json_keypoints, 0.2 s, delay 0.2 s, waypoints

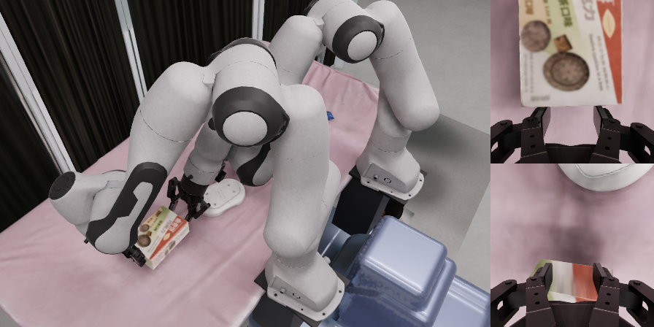R 333 340 78, 17 42 -89, -97 -7 -22, 45. L 323 519 84, -19 -18 -97, -98 -7 21, 47. Camera -231 731 1086, 41 -50 -76, -76 -65 1
{"right": {"points": [313.0, 290.1, 184.8, 364.8, 342.3, 84.6, 301.4, 337.7, 70.5]}, "left": {"points": [346.7, 540.2, 199.6, 290.8, 516.7, 90.8, 355.8, 521.5, 76.8]}}

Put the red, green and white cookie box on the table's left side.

{"right": {"points": [302.5, 307.8, 143.1, 354.9, 362.1, 44.3, 291.5, 357.8, 29.7]}, "left": {"points": [339.2, 544.2, 153.7, 283.0, 519.0, 45.5, 347.9, 523.4, 31.3]}}
